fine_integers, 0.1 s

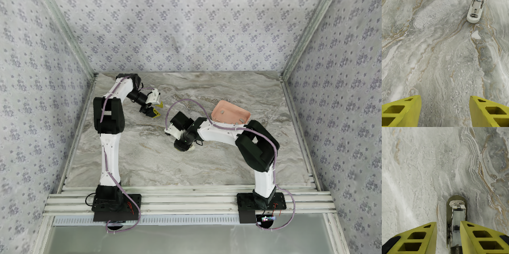R 257 39 53, 17 33 -93, 88 -48 -1, 22. L 443 149 63, -15 -73 -66, -98 20 0, 45. Camera -172 -6 948, 50 0 -86, -1 -100 0
25738,3901,5270,-24931,-14841,-4732,2176,44304,14861,6322,15134,-18655,6834,4474

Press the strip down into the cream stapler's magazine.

25740,3915,3534,-25184,-14800,-4519,2200,44316,14863,6350,15134,-18660,6835,4504
